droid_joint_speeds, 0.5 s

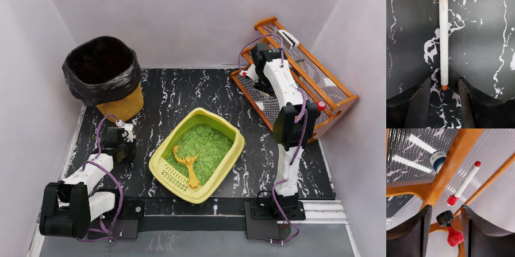R joints 9 121 120 -79 27 -45, 431 -342 196, 23 -45 -87, 73 -51 46, 38. L joints -4 63 22 -16 0 1, 225 290 18, 53 -4 -85, -7 -100 0, 37. Camera -185 3 956, 50 1 -86, 1 -100 -1

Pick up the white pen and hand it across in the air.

[-0.27, 0.17, 0.25, -0.04, -0.35, -0.31, 0.56, 0.01, 0.01, -0.03, 0.10, 0.00, 0.00, 0.58]
